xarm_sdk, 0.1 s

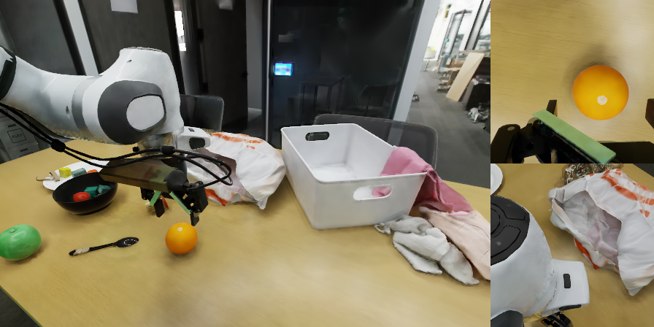R 447 -20 97, -1 -1 -100, 0 100 -1, 88. Camera 110 -320 455, 82 33 -46, 36 -93 -3
arm.set_servo_cartesian([446.9, -20.2, 97.4, -179.4, -0.3, -179.7])
arm.set_gripper_position(850)

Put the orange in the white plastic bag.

arm.set_servo_cartesian([457.9, -15.3, 95.0, -180.0, -0.1, -181.0])
